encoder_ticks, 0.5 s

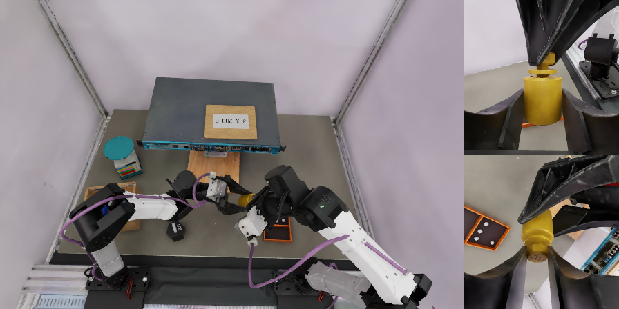R joints 44 57 70 -67 -12 -90, 180 -134 261, 25 54 -80, 60 57 57, 26. L joints -48 101 45 67 52 1, 198 -110 222, -18 -98 12, -97 16 -16, 46. Camera -140 -46 964, 57 -1 -82, 2 -100 3
2550,2700,2841,1282,1913,1025,26,1497,3200,2564,2808,2637,2059,46

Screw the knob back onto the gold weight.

2524,2749,2894,1274,1890,1326,0,1496,3198,2562,2813,2632,2057,0
